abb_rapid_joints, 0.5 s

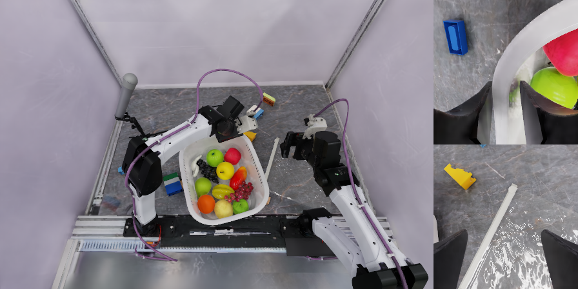R joints 9 46 36 -20 0 9, 276 -252 170, 86 14 -49, 9 -99 -12, 84. L joints -45 111 96 -47 -5 35, 348 10 131, 39 -27 -88, -91 -25 -33, 28. Camera -112 15 853, 50 3 -87, 1 -100 -3
T_ROB_R: MoveAbsJ [8.6,45.8,36.1,-20.2,-0.5,8.5], vmax, fine, tool0;
T_ROB_R: g_MoveTo 83.8;
T_ROB_L: MoveAbsJ [-45.1,110.8,96.3,-47.4,-5.5,34.7], vmax, fine, tool0;
T_ROB_L: g_MoveTo 28.4;

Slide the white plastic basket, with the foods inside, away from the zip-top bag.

T_ROB_L: MoveAbsJ [-42.2,116.7,104.7,-49.8,-4.1,37.3], vmax, fine, tool0;
T_ROB_L: g_MoveTo 0.0;
